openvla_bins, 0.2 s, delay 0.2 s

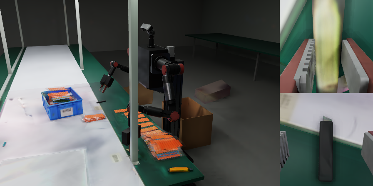R -373 -22 2411, -45 89 -5, -61 -27 75, 54. L -55 375 1625, -1 94 34, 61 -27 75, 19. Base. Head 0 48. Camera 925, 0 -94 -34

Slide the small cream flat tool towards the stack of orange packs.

125 131 130 128 128 130 190 130 127 129 129 129 126 0 128 128 128 128 128
